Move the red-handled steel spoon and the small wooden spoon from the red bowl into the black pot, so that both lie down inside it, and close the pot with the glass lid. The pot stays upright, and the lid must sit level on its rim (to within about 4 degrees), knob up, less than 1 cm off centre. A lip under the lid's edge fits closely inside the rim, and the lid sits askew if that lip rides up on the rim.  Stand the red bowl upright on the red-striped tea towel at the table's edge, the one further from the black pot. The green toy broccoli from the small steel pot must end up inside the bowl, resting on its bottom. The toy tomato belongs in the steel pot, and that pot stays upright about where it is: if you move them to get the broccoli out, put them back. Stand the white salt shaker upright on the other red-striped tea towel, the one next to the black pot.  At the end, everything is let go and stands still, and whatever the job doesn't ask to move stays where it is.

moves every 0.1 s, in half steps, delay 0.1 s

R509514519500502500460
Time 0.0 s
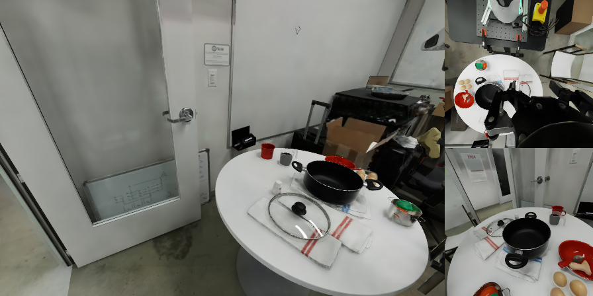C529 R629534346504597477424488436084e707431281

R518528538500504498460
R535558574500510498460
R550582606501512496468
R562602630499514496478
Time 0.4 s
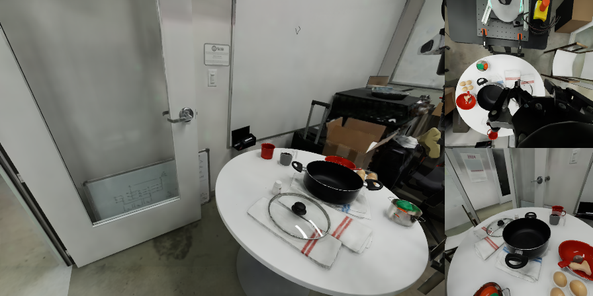C529 R632539353504597477421488440052e704430285

R568612644499514494488
R567616650499514494500
R564614654499514492500
R560612657499514492500
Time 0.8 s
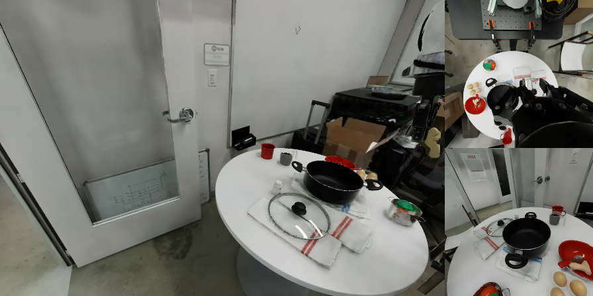C529 R643556372503597476416490447040e696431299

R560612659499514492500
R560614661499514492500
R563616663499512492500
R561618665499512494500
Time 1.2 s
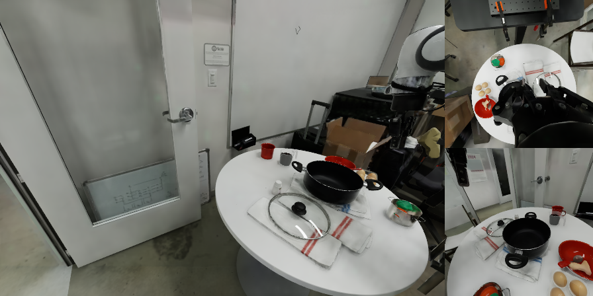C529 R653571392504597475411493455040e687437319

R561618665499514494500
R559620665499516496500
R557620663499516496500
R557622665499516496500
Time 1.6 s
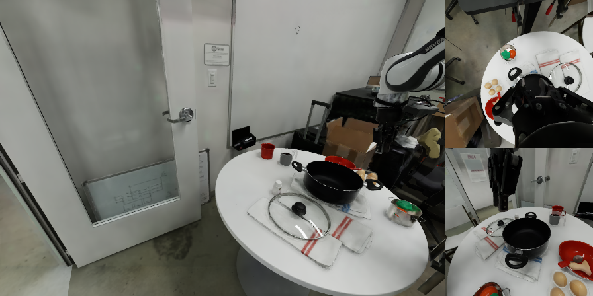C529 R664587413506596474407496463040e681449338

R557622665499516496500
R555622664499514496500
R556620659497514496500
R550608644496512499500
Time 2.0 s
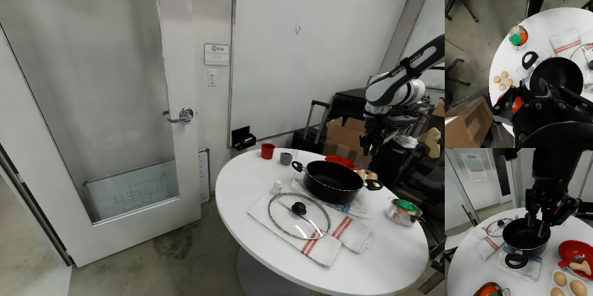C529 R674604434507597475404500472040e680467355

R544596631496512499500
R532578608496510499500
R524562591496508499500
R515544571498508500500
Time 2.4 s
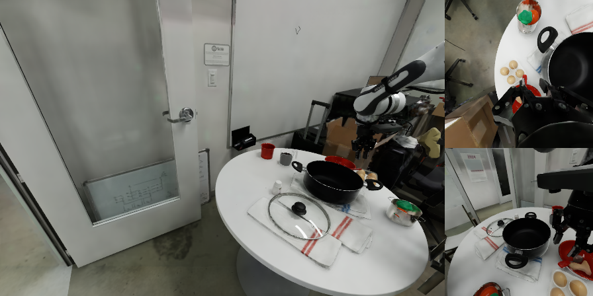C529 R681616449507596474403500476040e682485366

R508532553498506500500
R503518536498506500500
R499508522
R496502515
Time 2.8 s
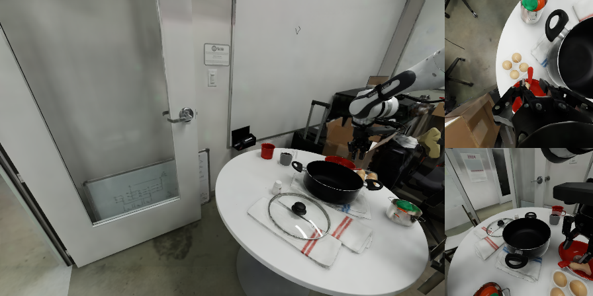C529 R682621455507596474403501477040e683493369

R497500509
R499498506
R499500504
R501500504
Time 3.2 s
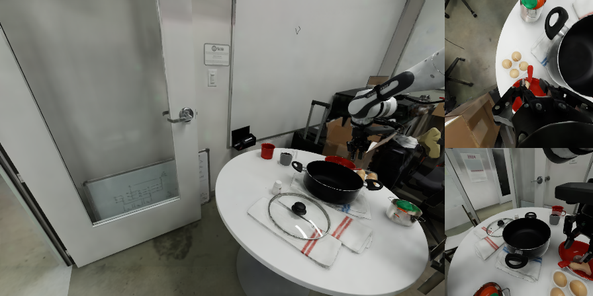C529 R682620456506596474402500478040e683495369

hold
hold
hold
hold
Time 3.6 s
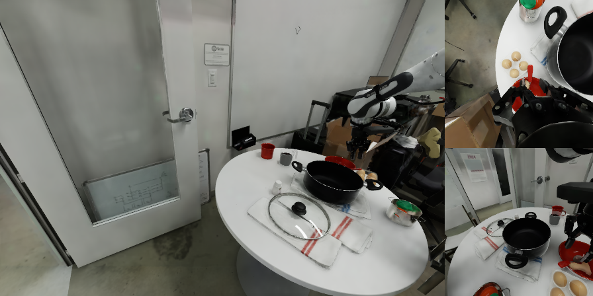C529 R682621456506596473402500479040e683496369

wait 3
R499518490500490500500
R497536480500480500500
R498548476500476500500
R498556474500476500500
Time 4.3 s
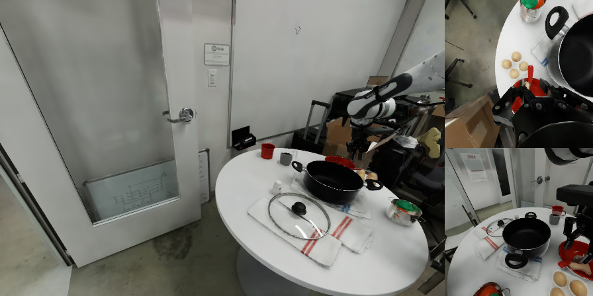C529 R682623454506596472403499476040e683498370

R499554480502482498500
R502548484504486497500
R502538488506488499500
R503530491506488499500
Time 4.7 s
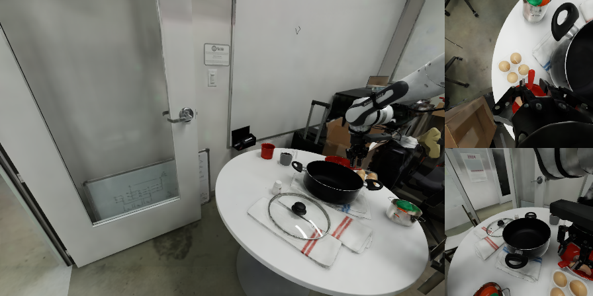C529 R682631452508595471404499472040e683501370

R503522491506490499500
R501518494504490499500
R501512494504490499500
R499508494504490499500
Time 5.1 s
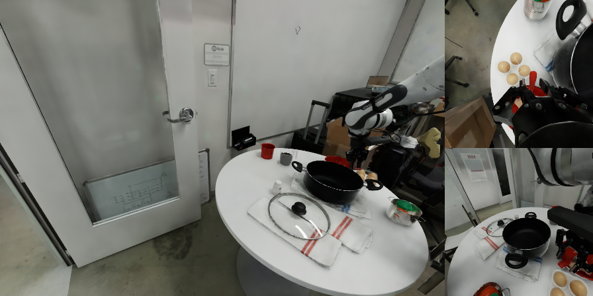C529 R682633451508595471404500472040e682502370

R499506494504490499500
R499506494506492499500
R499506494506492499500
R499504494504492499500
R499502494504492499500
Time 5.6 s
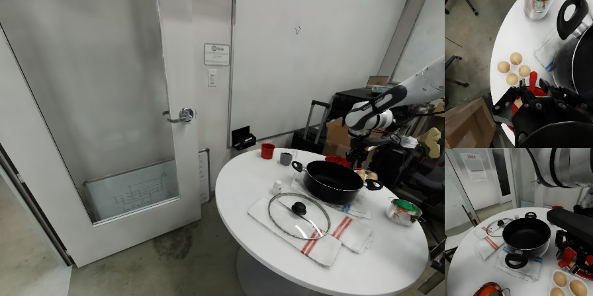C529 R682634451508596472404500472040e682502370

R499502494504492499500
R499500494504492499460
R501496492502494500460
R501496492500496500462
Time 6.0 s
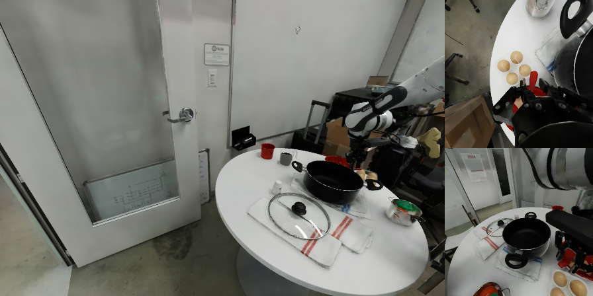C529 R682634451509596474405501469028e682502370

R501496492498498500473
R501496496498500500483
R500496500500500500484
R500498502500502500484
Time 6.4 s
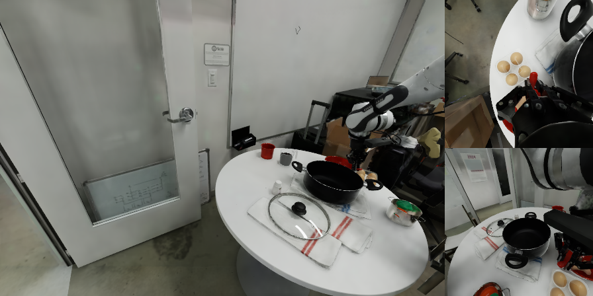C529 R682634450510596474405500468016e682500370

R500498502500502500484
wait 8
R498476500502502502490
R496452501506504501490
R493408497512508502490
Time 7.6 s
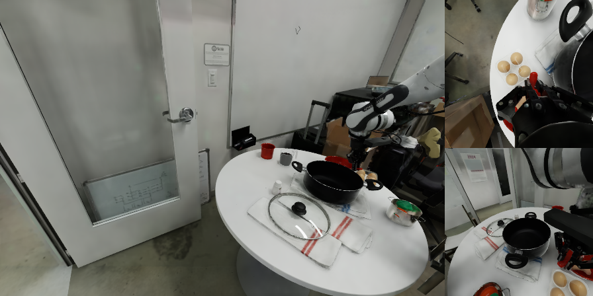C529 R682631451509596475405501468016e682495369

R490370489517512504490
R480340473521514505490
R471320458523516505490
R440346422527520506490
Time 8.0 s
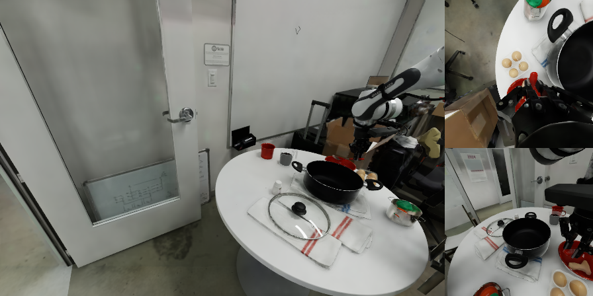C529 R680613453506599484404502473016e681481363

R411380392529522506490
R387442363527522506490
R377490351525520504490
R379522350525518504490
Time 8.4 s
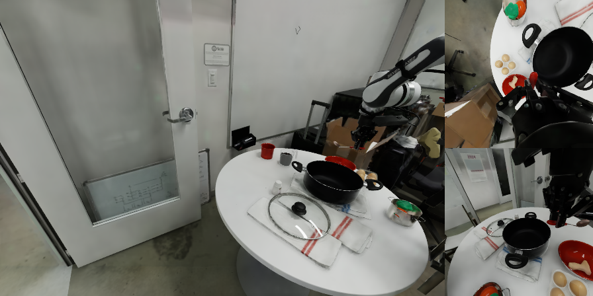C529 R663599440502600498402501483016e676462351

R382536360525518504490
R397550380525518504490
R410560400523516505490
R435578429517512504490
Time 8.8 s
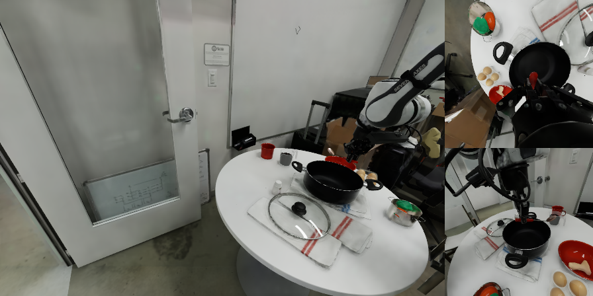C529 R645607420500600509401501490016e667458343

R455596454510508502490
R475614483506506499490
R488628500504506499490
R492624513
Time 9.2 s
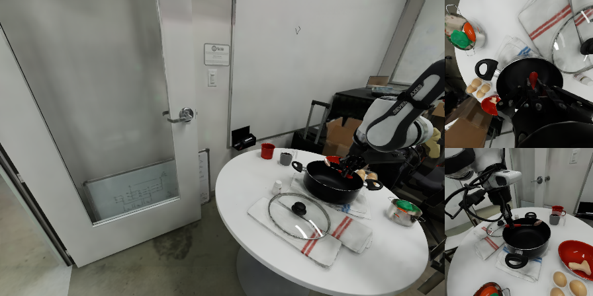C529 R639620411500599512400501492016e660464344

R489616522
R490598528
R490582530
R492566527
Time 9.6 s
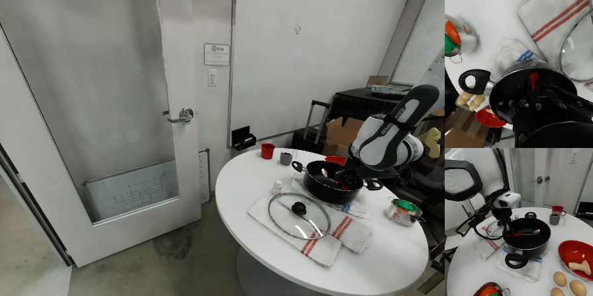C529 R639633411501599512400502493016e657475349

R492556526
R493548523
R493544521
R495538519
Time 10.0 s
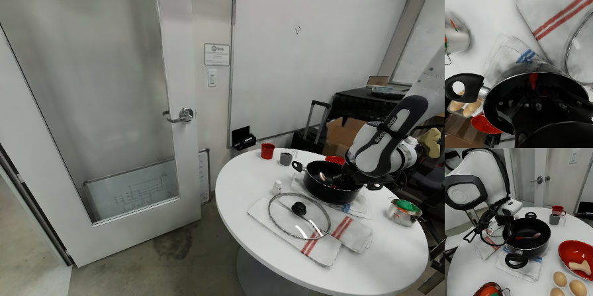C529 R638639412501599512400502493016e656480352

R495532519
R495526519
R495520519
R496518517
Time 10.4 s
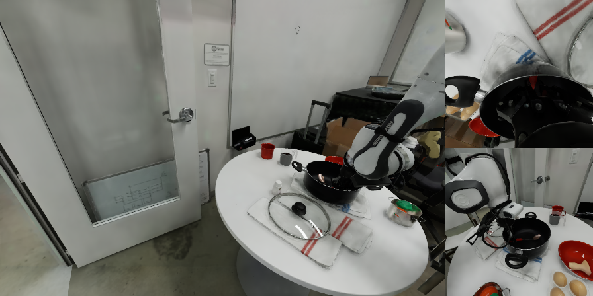C529 R638641412501599513400502493016e655482353

R496516517
R496516515502502502524
R498516514502502502524
R500512510502500502524
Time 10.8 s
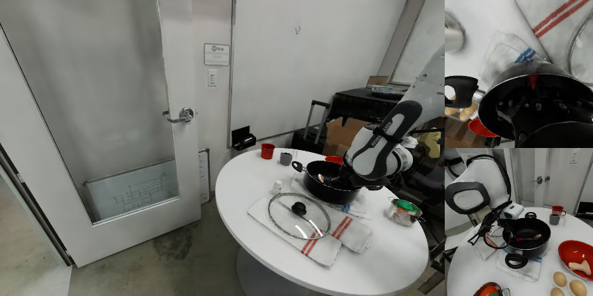C529 R638642413500599513400501494024e655483353

R499508506500500500516
R500502502500498500507
hold
R500496498
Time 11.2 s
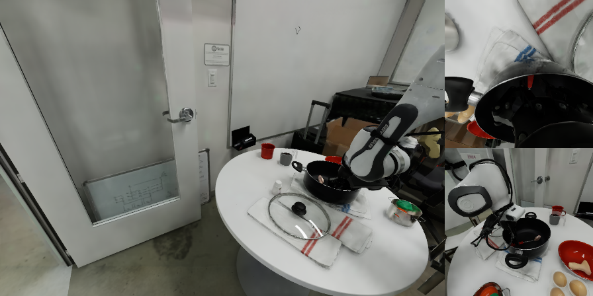C529 R638643414500599514400501495040e655485354

R502496498
R501496496
R501496496
R501496496
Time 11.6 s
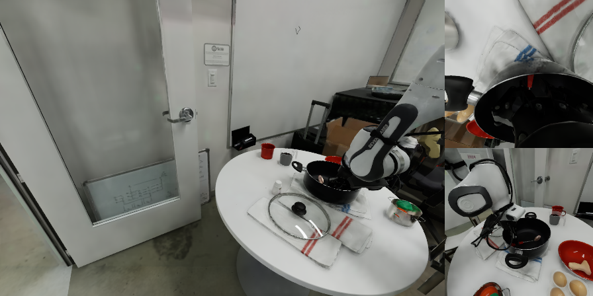C529 R638643414500599514400501494040e655485354

R502496498
R502496498
R502496498
R502496498
R502496498
R502496498
R502496498
R501496496
R501496496
R501498496
R501498496
hold
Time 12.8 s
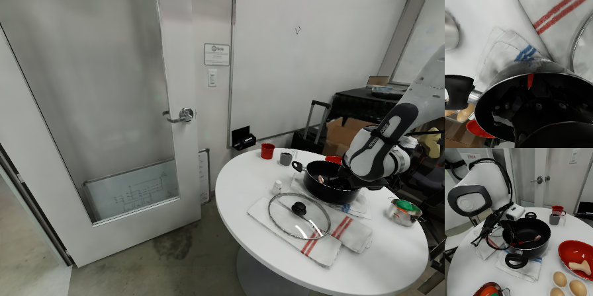C529 R638643414500599514400501494040e655485354

hold
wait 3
R500476502496500501500
R503454506494500499500
R505412509488500500500
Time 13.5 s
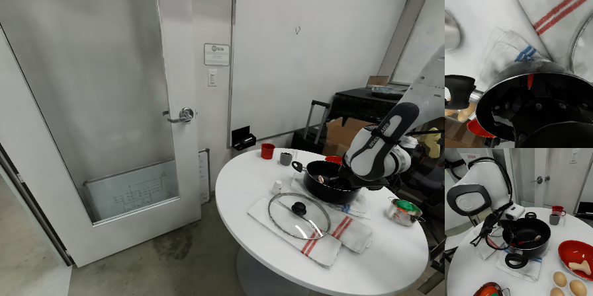C529 R638641414500599513400500494040e656482353

R512376512484500498500
R524352523479500497500
R535342531477500497500
R562384564483508496500
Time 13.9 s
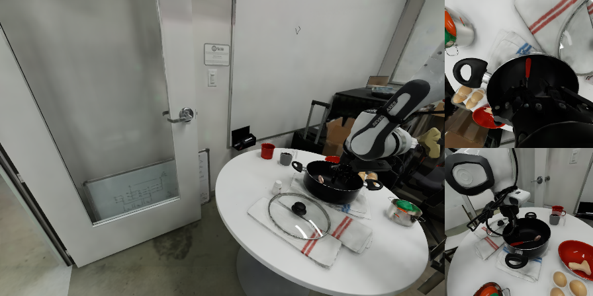C529 R638624418499600505400500495040e661471350

R587430592489518496500
R607494620495526493500
R611542637499528492500
R609572649501528492500
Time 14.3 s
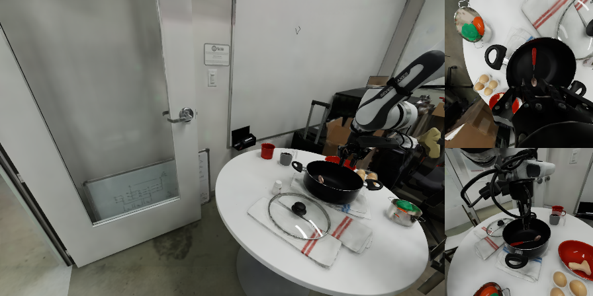C529 R652613431500600501400499506040e668467351

R602588657501530492500
R595592660501530492500
R589590661501532492500
R576582646501528494500
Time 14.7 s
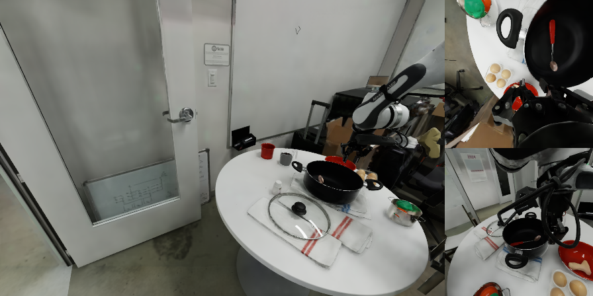C529 R668621450502600500402502519040e674479360

R566576634503526493500
R551566612503522493500
R541558595501518494500
R525548573501514496500
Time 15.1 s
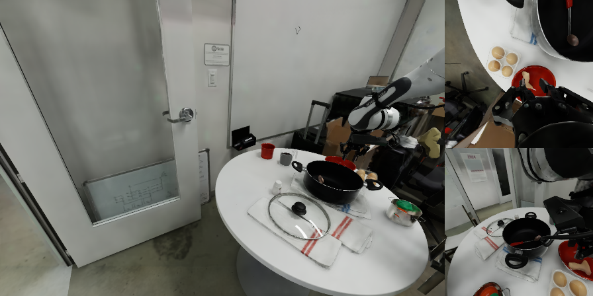C529 R679628464503600501404503530040e678493367

R517540558501512496500
R508532541501508496500
R502526528501506496500
R499522520501504494500
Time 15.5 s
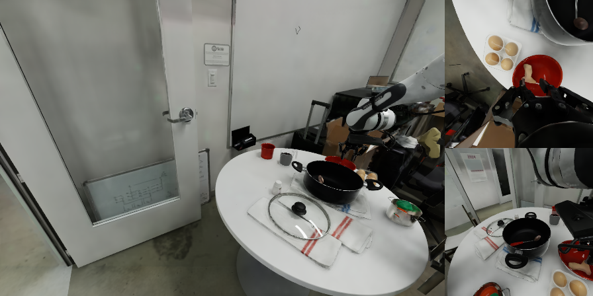C529 R681630470503600501405502532040e680500369

R500520514499504494500
R502520512499504494500
R502518512499504494500
R502516514501502494500
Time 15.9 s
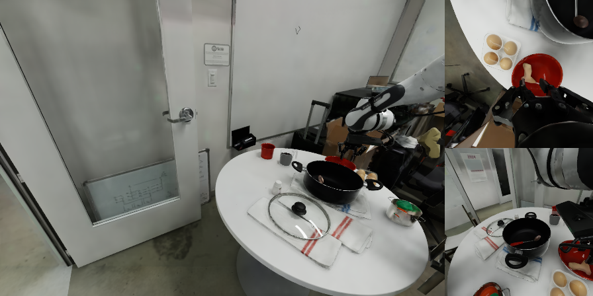C529 R681631470503600500406503534040e680502370

R500510512
R498502510
R497496507
R500494502
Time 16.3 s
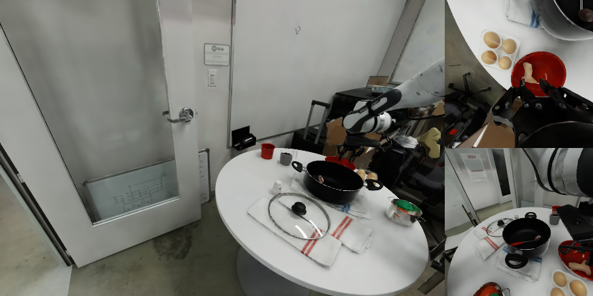C529 R680633472505600501406504534040e680505370

R504494499
R506496497
R503498495
R501498496
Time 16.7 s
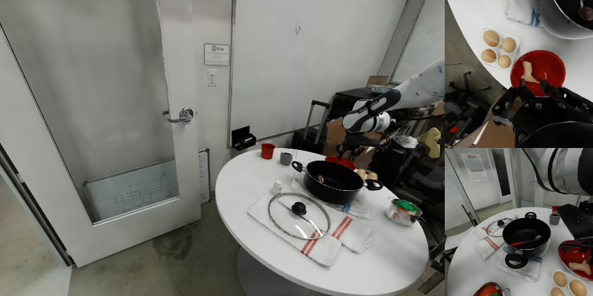C529 R681633472506600501406505534040e680506370

R501498496
R499498496
R499498496
R499498496
R499498496
R499498496
R499498496
R499498496
R499498496
R499498496
R497498496
R498496498
hold
